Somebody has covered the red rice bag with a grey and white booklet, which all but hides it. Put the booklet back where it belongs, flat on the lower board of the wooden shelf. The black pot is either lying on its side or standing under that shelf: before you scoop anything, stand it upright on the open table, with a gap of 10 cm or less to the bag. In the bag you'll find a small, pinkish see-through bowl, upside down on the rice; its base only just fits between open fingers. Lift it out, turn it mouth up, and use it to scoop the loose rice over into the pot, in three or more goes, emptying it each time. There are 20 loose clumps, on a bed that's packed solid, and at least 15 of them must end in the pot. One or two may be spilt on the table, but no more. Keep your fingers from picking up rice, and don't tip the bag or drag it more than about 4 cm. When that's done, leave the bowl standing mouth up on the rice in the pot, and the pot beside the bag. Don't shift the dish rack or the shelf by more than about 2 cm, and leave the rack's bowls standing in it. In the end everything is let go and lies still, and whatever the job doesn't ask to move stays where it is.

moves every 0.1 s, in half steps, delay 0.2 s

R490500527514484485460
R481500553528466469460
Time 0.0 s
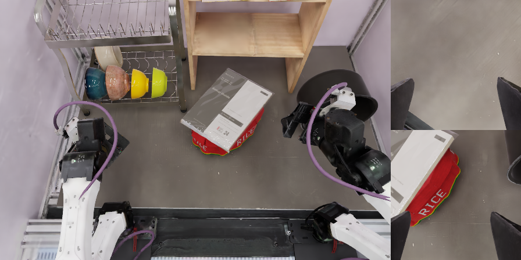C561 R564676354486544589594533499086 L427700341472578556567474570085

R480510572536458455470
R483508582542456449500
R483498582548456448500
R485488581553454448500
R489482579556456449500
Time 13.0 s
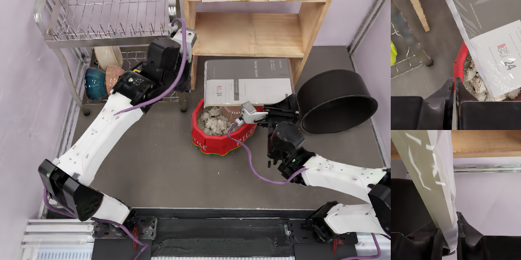C561 R564679377516501599505400500012 L489664385537554576591497458000

R492454507513502511490 L542464528517516497500
R491456508513500511490 L537468522514514496500
R490460506512500509490 L534464522514512496500
R493474504510498508490 L531464521516512495500
R495490503505498504490 L531464521516512495500
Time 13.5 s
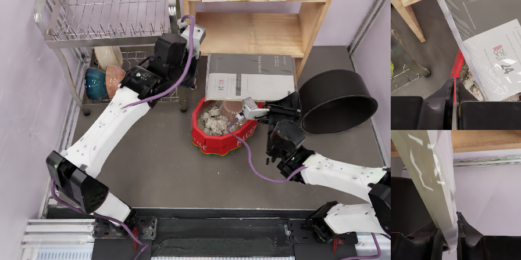C561 R564676378518498598508400496012 L494663388541553575588499453000

R498500501 L532466518516512495500
L528466516513510495500
L524466514513508495500
L518466510513506495500
L515466510513506495500
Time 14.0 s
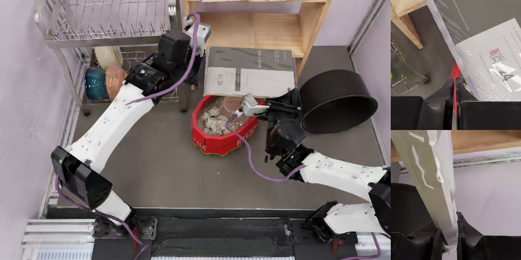C561 R564673378519495598510401493012 L497663390543552574586500450000

L515466510512504493500
L515468510512504493500
L514470508510504494500
L510478506507504496500
L504488502
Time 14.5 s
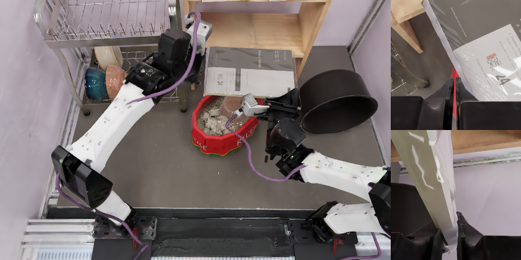C561 R564673378519495598510401493012 L498661391545548575586500448000

hold
L498506501
L497508499
L497508499
L497506499
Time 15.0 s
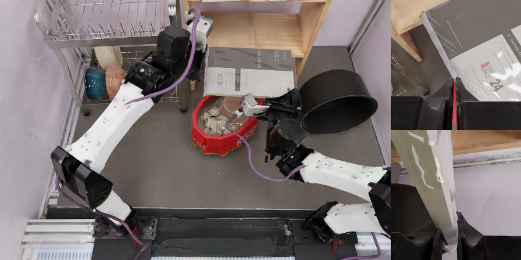C561 R564673378518495598510401493012 L499658392547546575585500447000

L497506499
L497506499
L497506499
L497504499
L497506499
L499504498
L499504498
L499504498
L499504498
L499504498
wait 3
R495502524504494502490
R488502547506488506490
R490504573506488506490
R493508590502494503490
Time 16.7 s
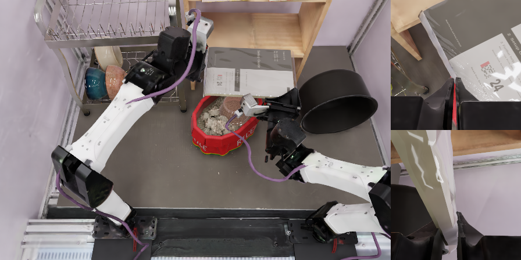C561 R563673380516494599511401492012 L499659391547547575585501447000

R495500601
R493484602507498508490
R495476601511496510490
R498474599511498510490
R499476600511498510490
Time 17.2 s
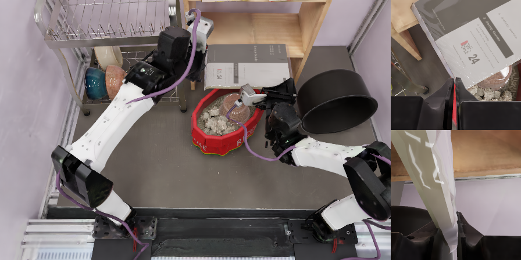C561 R564679394515498599508400497012 L499659391547547575585501447000

R503478598511500510490
R501476572510500508490
R501474564510500508490
R501474557510500508490
R502474562510500508490
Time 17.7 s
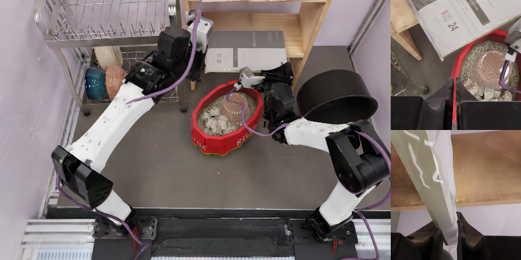C561 R565681410515498599509400497012 L499659391547547575585501447000

R506478550509502507490
R509488534508504505490
R508496525507504503490
R503492521508504505490
R504490519507504503490
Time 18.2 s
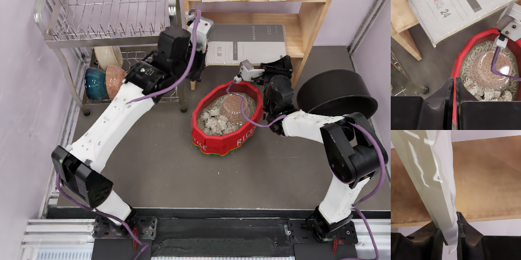C561 R565681416515498599510401496012 L499659391547547575585501447000

R506496518505504501490
R506500518
R506506518503504501490
R505510516
R506508515
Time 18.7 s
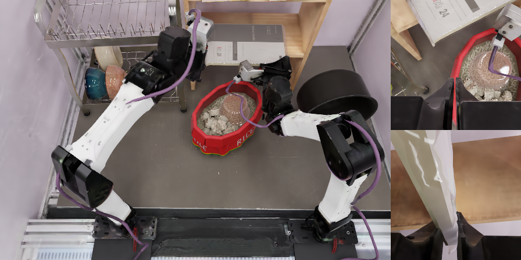C561 R565682417515496599511401494012 L499659391547547575585501447000

R505508513
R505506513
R505506513
R505506513
R505506513
R507506512
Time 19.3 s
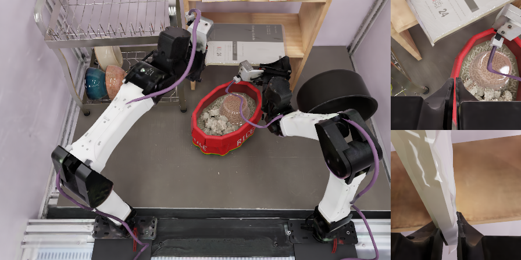C561 R565683418515495599511401493012 L499659391547547575585501447000

R507506508
R505506504
R504506502
R503506501
R503506501
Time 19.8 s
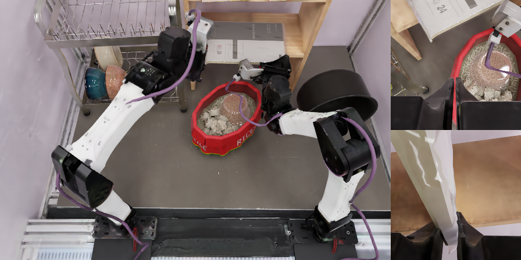C561 R565683419515494599511401493012 L499659391547547575585501447000

R502506499
R502504499
R502504499
R502504499
R502504499
R502504499
R502504499
R502504499
R502504499
R502504499
R502504499
R502504499
R502504499
R502504499
R502506499497500499540
R502508499497500499540
R502512499496500498538
R495522496492500491507
R489526486488498488500
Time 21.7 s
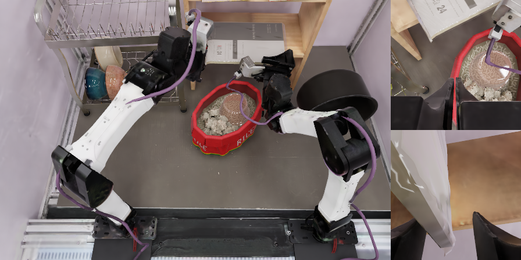C561 R567681420517492598515402489051 L499659391547547575585501447000

R487528475487496487500
R484530458486494485500 L521506516505494497500
R482530443486492485500 L541514529510488494500
R483534429484492484500 L561530536509486492500
R477534423483490482500 L572542539508488493500
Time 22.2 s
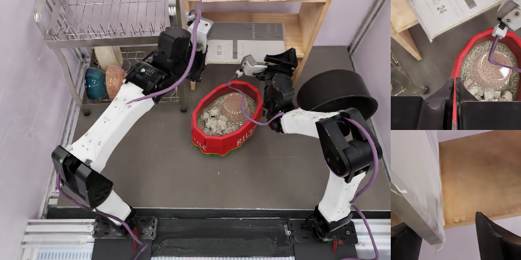C561 R568679417517490598516402487054 L501660392546546576585501448000

R485530411482488481500 L566540537508488493500
R497526404482486478500 L559532537509486492500
R501526416482486478500 L543516530509488492500
R503528419479484476500 L545514529509488492500
R498540422475482473500 L545518529508488493500
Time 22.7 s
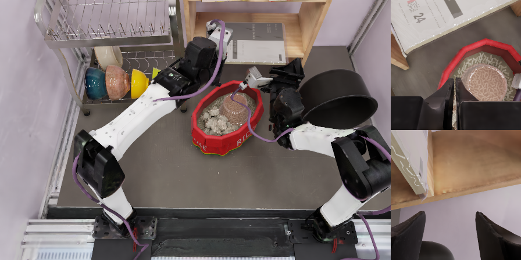C561 R570673402514488598518403485054 L514671397544545578587502450000

R493558430470482469500 L543518526508490493500
R496560426469480467500 L550524526506490494500
R498562427469480467500 L554520528507490491500
R491574442466480467500 L546506526508490490500
R501574443468480466500 L550504529508492490500
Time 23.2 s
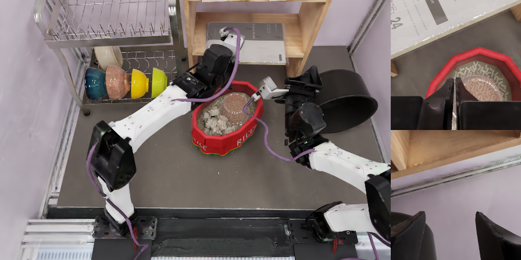C561 R575666387509485598519403484054 L521680400541546579588502453000

R507580445464478463500 L551500530509494492500
R524594442463478461500 L544490539509496492500
R536592444463478461500 L537492543508498493500
R538602461462476464500 L521488548506498494500
R531620482457474463500 L514480552506498494500
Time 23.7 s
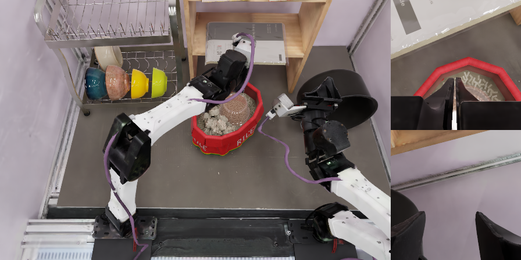C561 R583661373503482598518403482054 L529687404540546579589503454000

R525634499455472466500 L511474549506498494500
R517640509454470469500 L503474552504498495500
R515636514457468474500 L496480549
R515632514459468478500 L496486544
R520624514464468482500 L497490541
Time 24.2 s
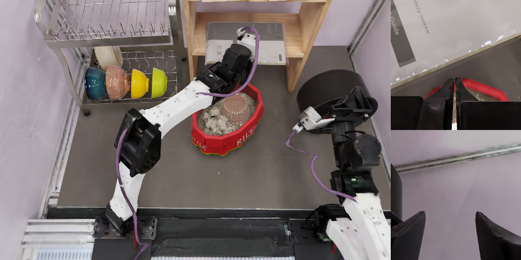C561 R597663368500484599509402484054 L532687411540544581589501455000

R518620515466468485500 L498492540
R500612516470470488500 L494488541
R496602514473470490500 L488488539
R493590509479472492500 L486486539
R503586505480476493500 L486482539504496500500
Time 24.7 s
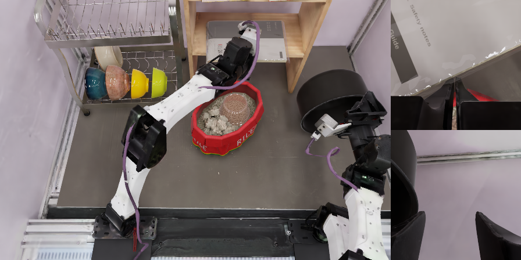C561 R608671369491494599504400495054 L534688415542545579588500453000

R503584505480480493500 L484482540504496500500
R494582506481480495500 L485482537506496499500
R487578505482484497500 L483480538506496499500
R482574506482486497500 L484478540509494499500
R480570502483490499500 L484478544509494499500
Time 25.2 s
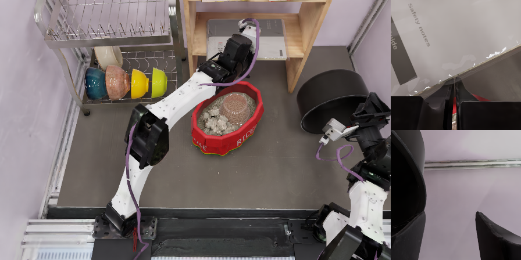C561 R612674369485496599502400496054 L535688417542546578588500453000

R483576503481492500500 L485476546509494499500
R486576504479494501500 L484474544508494498500
R486578504479494501500 L483474538508494498500
R488572503482494501500 L482474532508494498500
R492558502485494502500 L481474527508494498500
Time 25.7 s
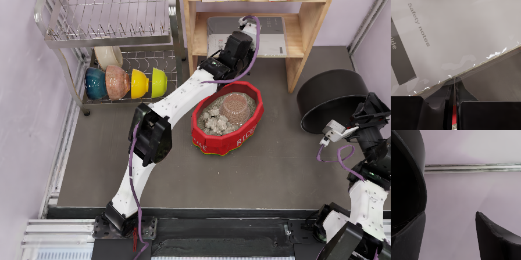C561 R611675369483496598500400496054 L535688421541546579588500453000

R492534502489496502500 L481472527508494498500
R494510501 L483472526508494498500
L483472526508494498500
R498494501 L482474525508496498500
R500490500 L488474519508496498500
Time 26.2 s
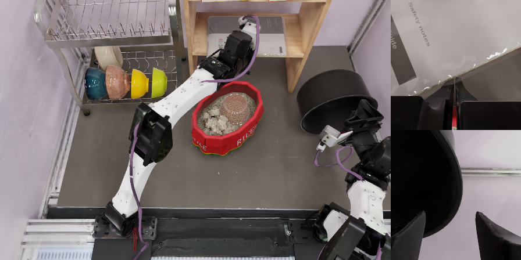C561 R610684369481504598501400504054 L535688422541546579589500454000

R500490500 L494476510508498498500
R500490500 L502480503508500498500
R500492500 L502480503508500498500
R502494499 L502480503508500498500
R503494501 L502480503507498496500
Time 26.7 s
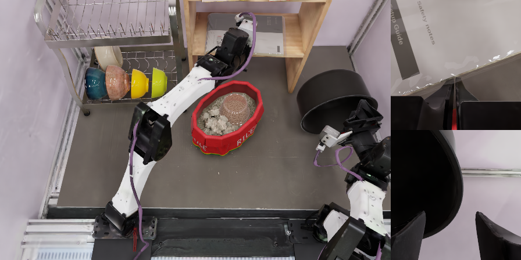C561 R610683369481504598501400504054 L532688423540546580589501455000

R503494501 L502480503507498496500
R503494501 L502482503507498496500
R503494501 L502482503507498496500
R503494501 L502482503507498496500
R503494501 L502482503504498495500
R503494501 L501482502
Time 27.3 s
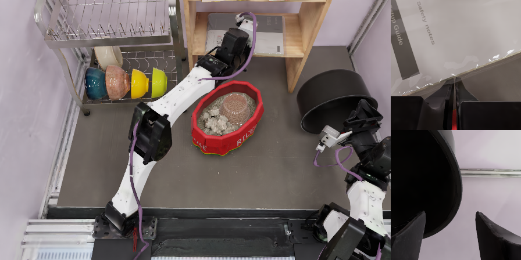C561 R610683369481504598501400504054 L533687424540545580589502455000

R503494501 L503482501
R501496502 L501484502
R501496502 L503482501
L503482501
L503484501
L501484502
L501484502
L503484501
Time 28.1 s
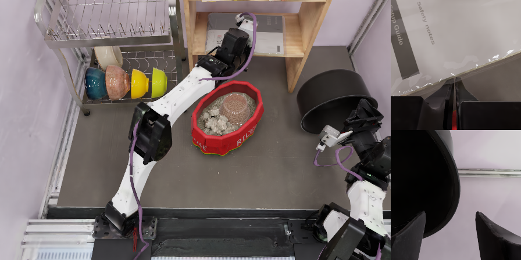C561 R610682369481503598501400504054 L533687424540545580589502455000

R504492519503502498500 L498482489
R510486536507506496500 L496480477503500493500
R507486551507506496500 L493480465502500492500
R508490556505506497500 L491478454499502491500
R506492550505506497500 L492488447494504494500
R506482541507506496500 L497510444489506497500
R506484534507506496500 L499548440480508505500
